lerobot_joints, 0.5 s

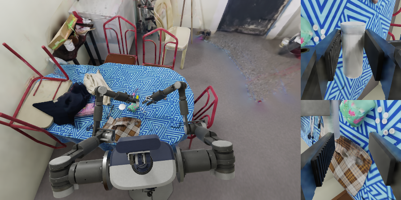R joints -58 93 90 -82 46 106 17, 525 -35 135, 0 72 -69, 1 -69 -72, 41. L joints -124 -107 98 -81 -39 99 -28, 562 40 121, 0 -77 -64, 1 -64 77, 26. Camera -100 -40 1322, 48 -3 -88, -9 -100 -2
{"right_j1.pos": -58.2, "right_j2.pos": 93.0, "right_j3.pos": 89.7, "right_j4.pos": -81.5, "right_j5.pos": 46.1, "right_j6.pos": 105.5, "right_j7.pos": 17.3, "right_grip.pos": 55, "left_j1.pos": -123.8, "left_j2.pos": -107.3, "left_j3.pos": 98.4, "left_j4.pos": -80.7, "left_j5.pos": -38.7, "left_j6.pos": 98.6, "left_j7.pos": -28.3, "left_grip.pos": 35}

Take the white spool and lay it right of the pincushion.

{"right_j1.pos": -58.3, "right_j2.pos": 95.4, "right_j3.pos": 89.9, "right_j4.pos": -80.1, "right_j5.pos": 47.2, "right_j6.pos": 103.6, "right_j7.pos": 17.9, "right_grip.pos": 57, "left_j1.pos": -123.8, "left_j2.pos": -107.3, "left_j3.pos": 98.4, "left_j4.pos": -80.7, "left_j5.pos": -38.7, "left_j6.pos": 98.6, "left_j7.pos": -28.3, "left_grip.pos": 31}
